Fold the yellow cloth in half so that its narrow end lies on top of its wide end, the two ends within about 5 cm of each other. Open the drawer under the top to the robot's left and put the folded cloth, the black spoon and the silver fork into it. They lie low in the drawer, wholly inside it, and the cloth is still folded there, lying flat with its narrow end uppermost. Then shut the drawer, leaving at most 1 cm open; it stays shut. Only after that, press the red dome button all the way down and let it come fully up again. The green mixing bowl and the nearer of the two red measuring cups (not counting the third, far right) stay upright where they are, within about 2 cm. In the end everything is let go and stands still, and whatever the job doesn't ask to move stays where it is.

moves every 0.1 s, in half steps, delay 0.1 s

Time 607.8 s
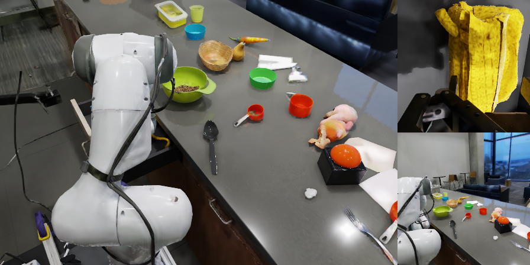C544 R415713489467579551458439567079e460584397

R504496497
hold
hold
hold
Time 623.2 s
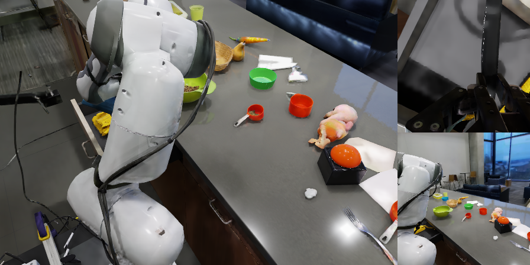C544 R429694461500600502410499544019e480563376

R500656510494506499490
R501632506495506497490
R501610506495506497490
R499592504497504496490
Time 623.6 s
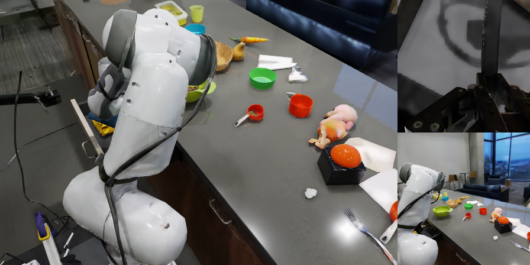C544 R429711462498600500411498545019e481573386

R500584502497504494490
R502568498499504494490
R501556496497504494490
R503546493497504494490
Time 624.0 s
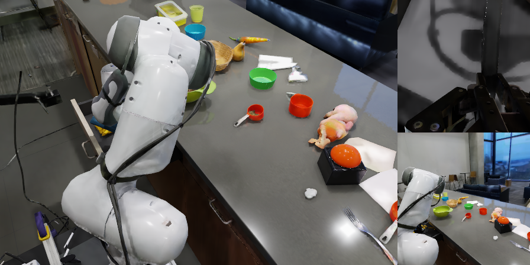C544 R428718463498600500411498545019e481577390

R505542493497504494490
R507540493497504493516
R506542491497504493516
R502538491497504494516
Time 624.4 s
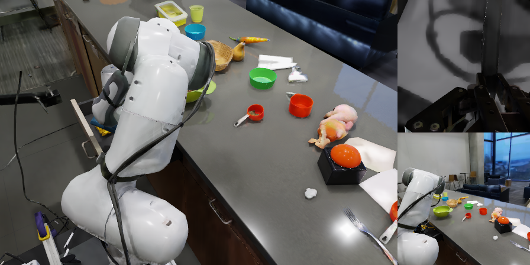C544 R428719464498600500411498546023e481578391

R501526494497502496508
R502514498
R502502502
R504496501
